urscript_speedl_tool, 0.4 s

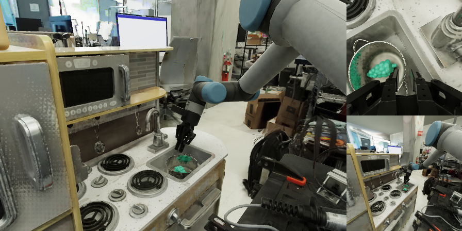R 41 434 793, -32 91 -27, -40 12 91, 22. Camera 466, 1 35 94, 100 -3 0

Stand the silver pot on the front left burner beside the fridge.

speedl(in_tool([0.000, 0.002, 0.046, 0.00, 0.00, 0.00]), a=5)
rq_move(191)
